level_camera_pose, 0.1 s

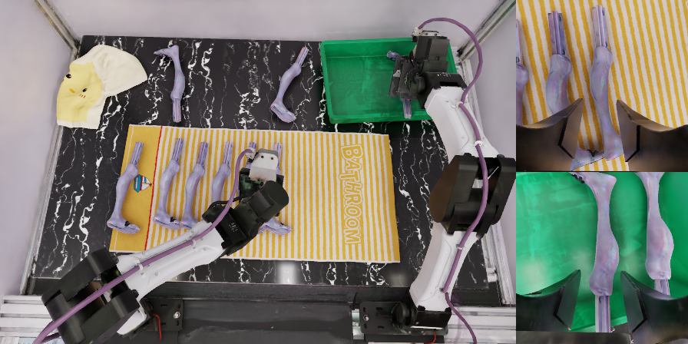R 404 843 503, 22 77 60, 97 -14 -18, 53. L 24 839 223, 25 65 72, 97 -12 -23, 45. Camera 911, 1 95 31, 100 -1 0
R601711376522577560597486482053 L506710306525565572597488477045

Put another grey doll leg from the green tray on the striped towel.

R601715374522579558597485483052 L506708306524565572597487479046
